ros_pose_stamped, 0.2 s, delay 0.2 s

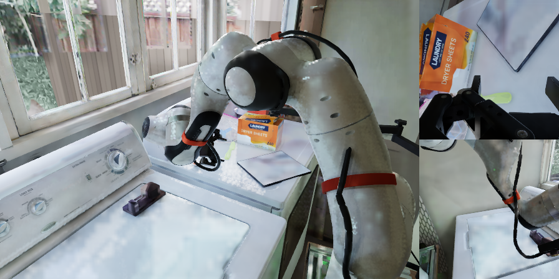R 441 -429 88, -51 -71 -49, -11 62 -78, 77. Camera 130 475 606, 34 -83 -44, -93 -38 0
pose: {position: {x: 0.4410, y: -0.4291, z: 0.0883}, orientation: {x: -0.069, y: -0.859, z: 0.433, w: 0.263}}
gripper: {position: 0.0775}

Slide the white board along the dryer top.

pose: {position: {x: 0.4228, y: -0.4854, z: 0.0907}, orientation: {x: -0.204, y: -0.850, z: 0.433, w: 0.220}}
gripper: {position: 0.0779}
